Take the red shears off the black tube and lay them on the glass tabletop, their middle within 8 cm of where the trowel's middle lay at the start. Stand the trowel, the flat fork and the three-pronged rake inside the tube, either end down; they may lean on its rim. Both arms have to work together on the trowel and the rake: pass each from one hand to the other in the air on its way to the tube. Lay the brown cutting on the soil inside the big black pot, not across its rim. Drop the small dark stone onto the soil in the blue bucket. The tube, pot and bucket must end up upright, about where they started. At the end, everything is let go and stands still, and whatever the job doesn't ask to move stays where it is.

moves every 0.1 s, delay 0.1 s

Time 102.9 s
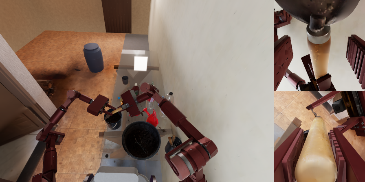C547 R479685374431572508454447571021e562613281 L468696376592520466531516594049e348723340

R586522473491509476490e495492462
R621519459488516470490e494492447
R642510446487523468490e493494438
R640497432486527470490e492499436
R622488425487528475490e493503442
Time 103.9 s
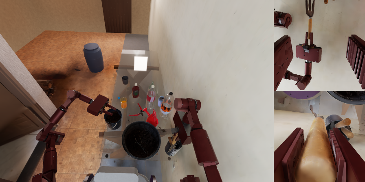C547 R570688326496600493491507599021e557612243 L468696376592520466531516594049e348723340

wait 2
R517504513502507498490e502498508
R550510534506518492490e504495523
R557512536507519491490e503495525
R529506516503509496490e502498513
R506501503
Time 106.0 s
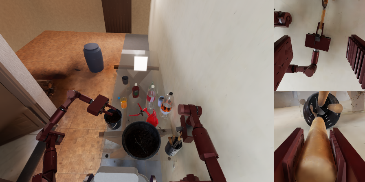C547 R586707338503600503512496599021e560610250 L468696376592520466531516594049e348723340

R502562501e509498525
R501562496e509498525
R500552493e507499522
R500533494e505500515
R500513497e502500506
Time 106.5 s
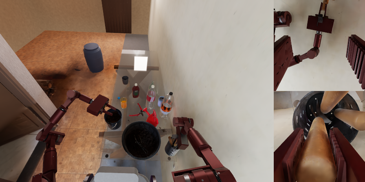C547 R586735337503600503512497599021e563609261 L468696376592520466531516594049e348723340

R500503499
hold
hold
hold
R500500500500500500524
R500500500500500500524
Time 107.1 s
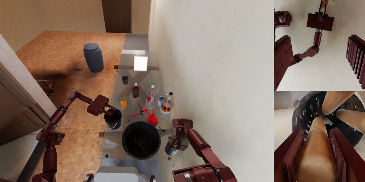C547 R586737337503600503512496599029e564609262 L468696376592520466531516594049e348723340

R500500500500499500509
hold
hold
hold
hold
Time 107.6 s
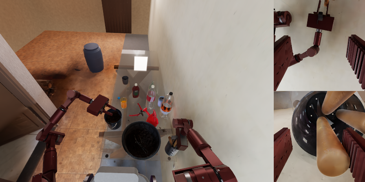C547 R586737337503600503512497599045e564609261 L468696376592520466531516594049e348723340

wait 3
R500492501e499500496
R499474503e500499486
R499454504e501499477
R500443501e502500472
R501447498e502500474
R501464498e502501483
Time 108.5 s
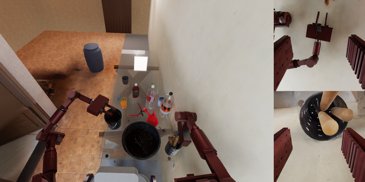C547 R585718337503600502511497599045e564609254 L468696376592520466531516594049e348723340

R500485498e501500493
R500497500
hold
hold
hold
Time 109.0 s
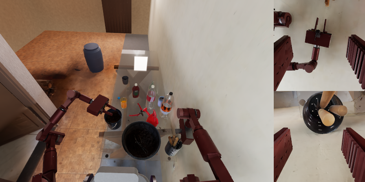C547 R586711337503600503511497599045e565609250 L468696376592520466531516594049e348723340

hold
hold
hold
hold
hold
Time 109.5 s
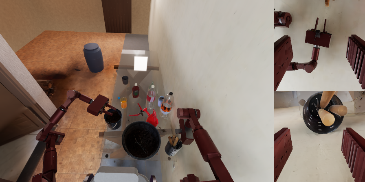C547 R586711337503600503511497599045e565609250 L468696376592520466531516594049e348723340

hold
hold
hold
hold
hold
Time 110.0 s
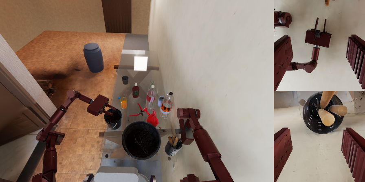C547 R586711337503600503511497599045e565609250 L468696376592520466531516594049e348723340

done
